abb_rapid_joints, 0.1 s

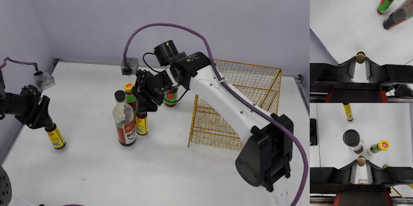R joints 39 127 128 -54 -34 -36, 368 92 193, 4 75 -66, 100 -6 0, 29. L joints 27 86 73 -58 36 56, 308 385 159, 51 -39 -76, -57 -82 4, 29. Camera -107 -1 777, 64 7 -77, 10 -100 0
T_ROB_R: MoveAbsJ [38.6,126.8,128.2,-54.1,-33.5,-35.9], vmax, fine, tool0;
T_ROB_R: g_MoveTo 28.9;
T_ROB_L: MoveAbsJ [27.4,85.9,73.3,-58.2,35.8,55.5], vmax, fine, tool0;
T_ROB_L: g_MoveTo 28.8;

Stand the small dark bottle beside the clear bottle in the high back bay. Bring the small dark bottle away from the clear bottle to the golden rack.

T_ROB_R: MoveAbsJ [37.6,123.5,127.7,-55.6,-31.8,-32.4], vmax, fine, tool0;
T_ROB_R: g_MoveTo 0.0;
T_ROB_L: MoveAbsJ [21.7,78.7,72.9,-57.6,33.8,47.7], vmax, fine, tool0;
T_ROB_L: g_MoveTo 0.0;
